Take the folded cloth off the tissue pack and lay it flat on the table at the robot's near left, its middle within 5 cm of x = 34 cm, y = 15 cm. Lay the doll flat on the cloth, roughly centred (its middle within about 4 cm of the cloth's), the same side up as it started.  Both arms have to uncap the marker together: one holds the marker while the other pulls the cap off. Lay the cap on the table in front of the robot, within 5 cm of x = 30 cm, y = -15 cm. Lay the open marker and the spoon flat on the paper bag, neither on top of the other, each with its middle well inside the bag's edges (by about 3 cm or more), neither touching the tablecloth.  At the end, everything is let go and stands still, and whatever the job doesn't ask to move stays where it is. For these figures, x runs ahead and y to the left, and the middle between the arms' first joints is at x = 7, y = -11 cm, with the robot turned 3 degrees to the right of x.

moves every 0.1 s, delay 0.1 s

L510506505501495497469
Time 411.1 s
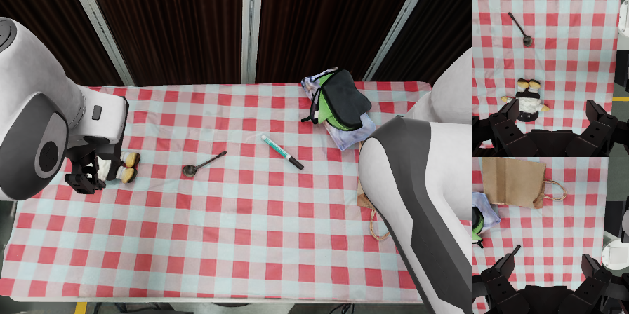C567 R564650304500600501492501400085e557566185 L438648312499600502495502400085e432566191

L519511510502489494469
L530518515503484491472
L537525517502481490488
L540530517501479489500
L542531518500478488500
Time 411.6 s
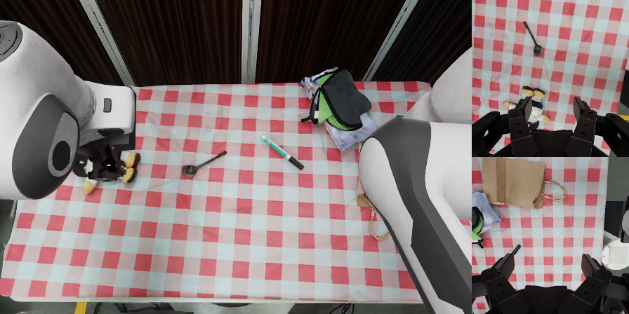C567 R564650304500600501492501400085e557566185 L444650316505600507508506400054e432565192

L542530518500478487500
L541529518500478487500
L541528518499479487500
L540528517498479487500
L541528517498479487500
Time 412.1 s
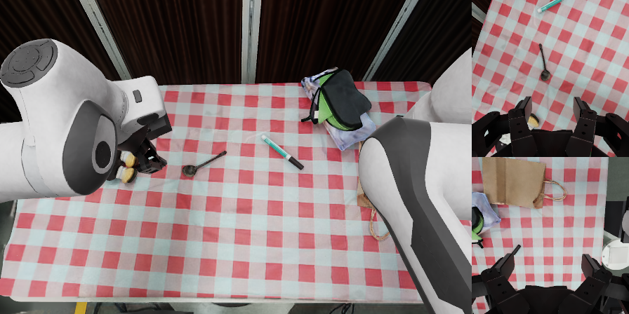C567 R564650304500600501492501400085e557566185 L459660323520597512537504407054e433561203

L540529517497479487500
L540529517497479487500
L540529518496479486500
L540529518496479486500
L540528519495479486500
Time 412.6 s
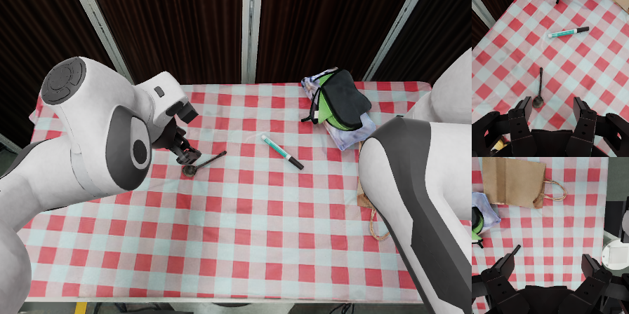C567 R564650304500600501492501400085e557566185 L474668330533593518559494419054e434559215

L541527520494480486500
L541526522494480486500
L541527524493480486500
L540527524493481486500
L539528525493482486500
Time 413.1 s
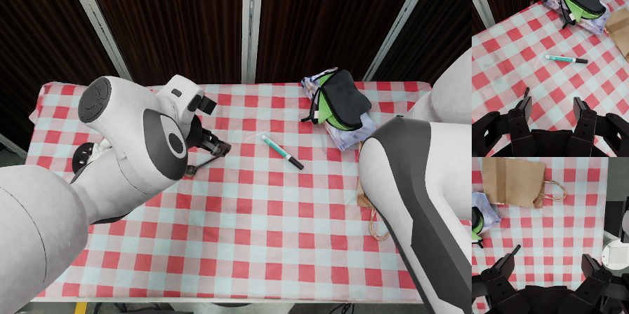C567 R564650304500600501492501400085e557566185 L487676335545587522573478436054e437558229

L538528526494483486500
L538529526493483486500
L538529526493484486500
L539529526492484487500
L540528526492484486500
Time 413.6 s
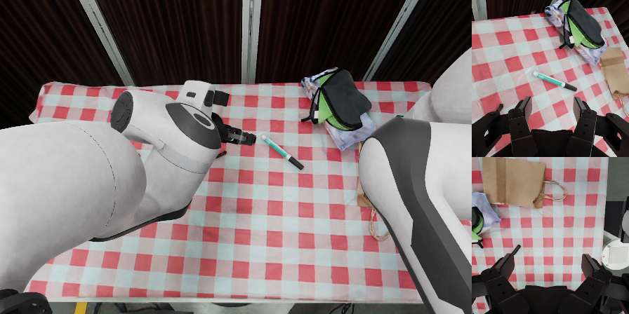C567 R564650304500600501492501400085e557566185 L501684341556578526579457456054e444560245

L541528525492484486500
L541528525492485485500
L541528524491486484500
L541528524490486484500
L541528525490487483500
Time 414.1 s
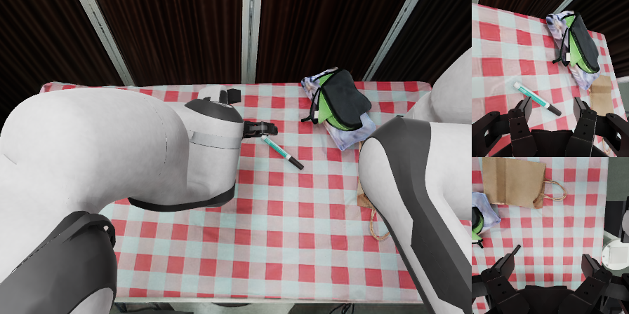C567 R564650304500600501492501400085e557566185 L516693349566569531575437480054e452567261

L541527525490487483500
L542527524490487483500
L541527524489488483500
L530521518492491488500
L527519517492492489500
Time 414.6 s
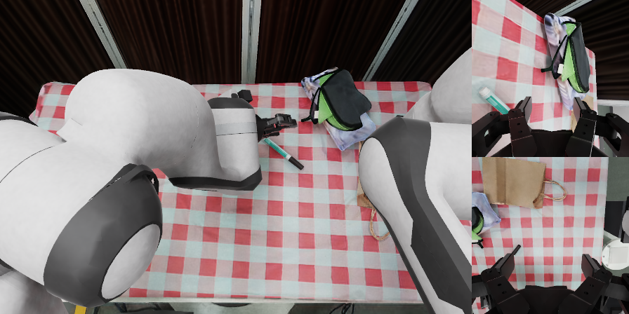C567 R564650304500600501492501400085e557566185 L529701356574559534563422498054e457575272

L524516516492492489500
L524514515492492489500
L518511512494494492500
L516511511494494493500
L514509510495495493500
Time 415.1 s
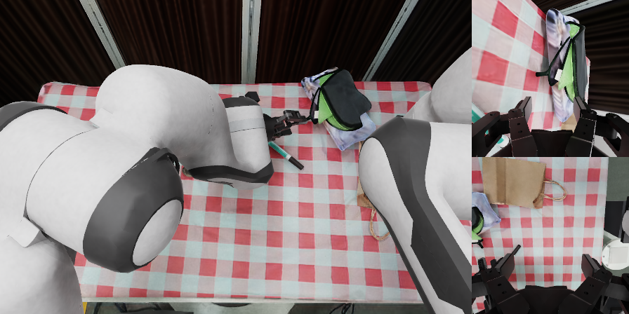C567 R564650304500600501492501400085e557566185 L538706360578553535553416510054e460582279

L513508509495495493500
L512508508495495493500
L510508507496496494500
L510508507496496494500
L510507507496496494500
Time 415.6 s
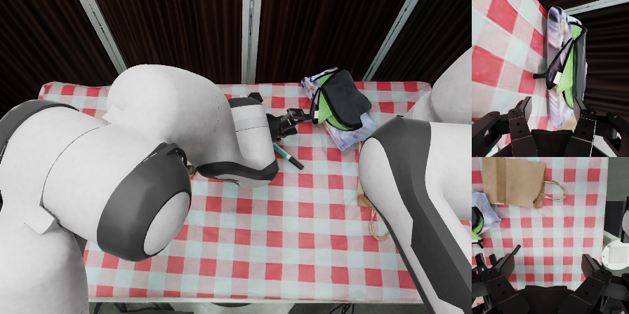C567 R564650304500600501492501400085e557566185 L541708362579550536548413515054e462585282

L510507508496496494500
L507506507496497495500
L505505506497497496500
L503503505498498497500
L502502504498498498500
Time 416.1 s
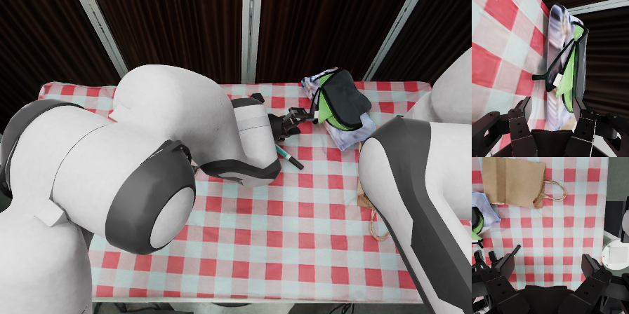C567 R564650304500600501492501400085e557566185 L543710363580548536544412518054e462587284

L502502503498498498500
L502502503498498498500
L502503502
L501503502
L501502501
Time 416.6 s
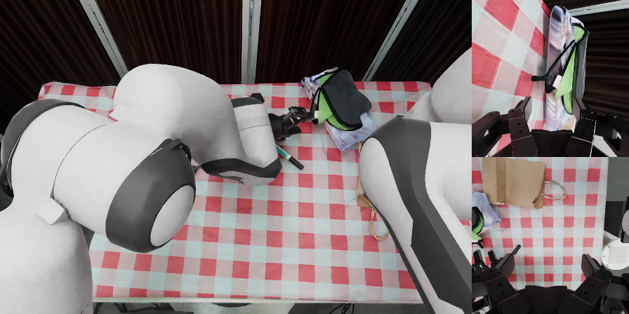C567 R564650304500600501492501400085e557566185 L544710364580547537543412520054e462588284

hold
hold
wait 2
L508500503
L515500507
L515501507
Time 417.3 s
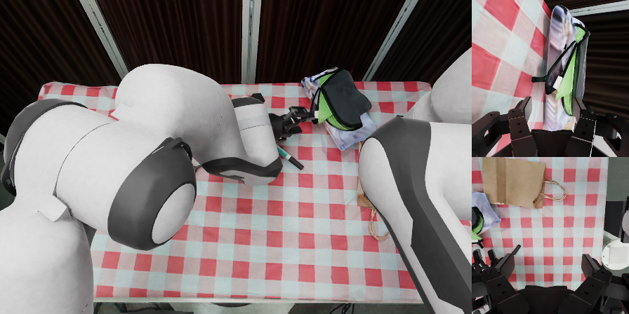C567 R564650304500600501492501400085e557566185 L544710364580547537542412520054e462589285

L517504508
L516506507
L515507507
L512507505
L510506504
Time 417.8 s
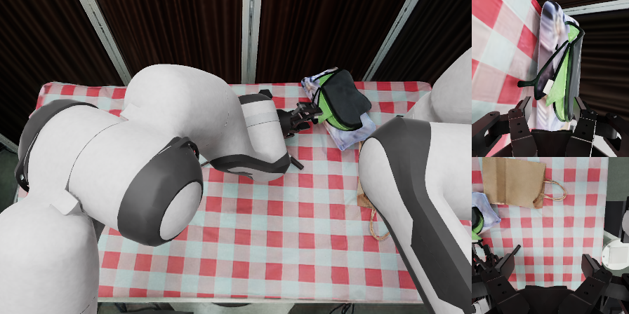C567 R564650304500600501492501400085e557566185 L550710367582545537540410520054e464591286

L509506503500501503500
L509505503500501503500
L509505503500501503500
L509505502500501503500
L509505502500501504500
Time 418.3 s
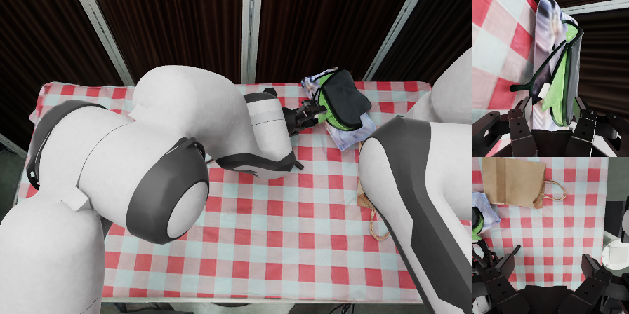C567 R564650304500600501492501400085e557566185 L553710369582544537539410520054e466594287

L507505501499501504500
L505505500499501504500
L503504499500501503500
L501504498500501503500
L500504498500501504500
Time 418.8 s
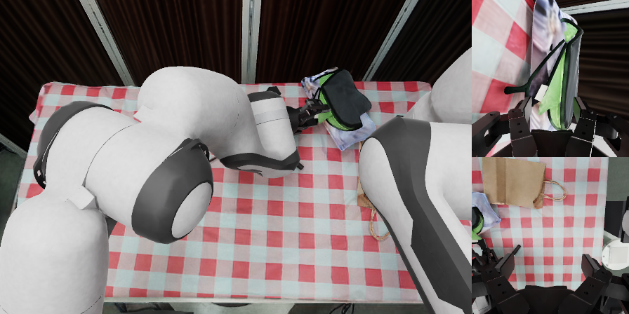C567 R564650304500600501492501400085e557566185 L555710370582544537539410520054e467595288

L500504498500501504500
L501503498500501503500
L501502499
hold
L499502501
